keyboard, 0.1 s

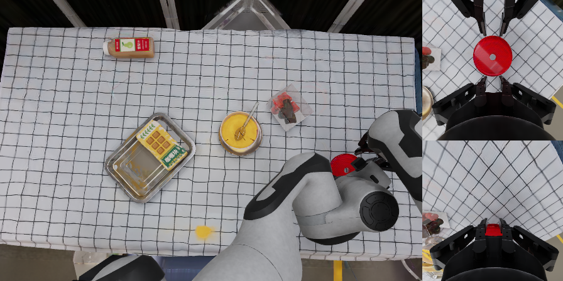R 440 821 96, -16 98 -8, 64 4 -77, 30. L 347 836 18, 16 97 16, 65 2 -76, 30. Camera 911, 0 99 17, 100 0 0

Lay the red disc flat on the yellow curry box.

R> f1 s1 x1 L> f1 s1
